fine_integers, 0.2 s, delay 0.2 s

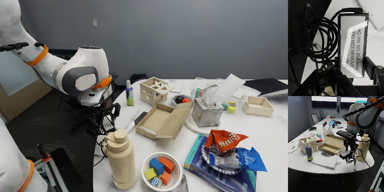R 315 118 143, 1 3 -100, 99 -16 1, 46. Camera 113 -340 587, 58 62 -53, 72 -70 -3
31478,11818,14326,-23856,-20248,-403,4598

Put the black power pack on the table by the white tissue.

31521,11829,7420,-23970,-20060,-202,527
